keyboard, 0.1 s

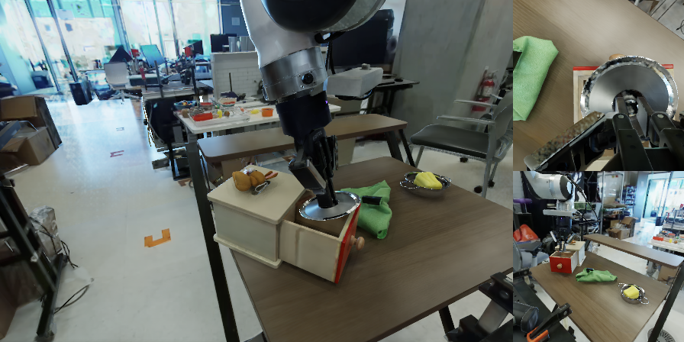R 108 222 345, 29 94 -18, -53 0 -85, 17. Camera 353, -1 45 89, 100 3 0

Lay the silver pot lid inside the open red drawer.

> a1 f5 i2 j3 x17
